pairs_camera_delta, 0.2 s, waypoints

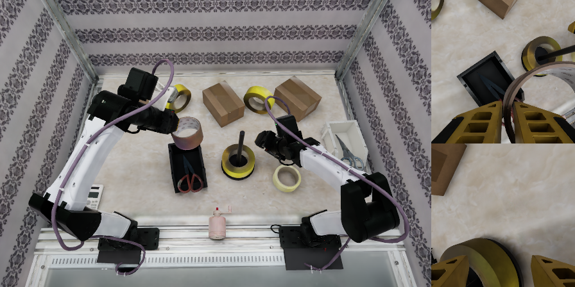R 185 5 991, -28 -5 96, 83 49 27, 47. L -128 -58 788, 40 9 91, 88 23 -41, 7. Camera 961, -1 -49 -87

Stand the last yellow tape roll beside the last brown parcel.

R: position x=-16 y=+30 z=-22 rotation rx=-12.6 ry=-5.3 rz=+6.8 grip=+1 | L: position x=+0 y=-1 z=-1 rotation rx=-0.2 ry=-0.1 rz=-0.2 grip=-7
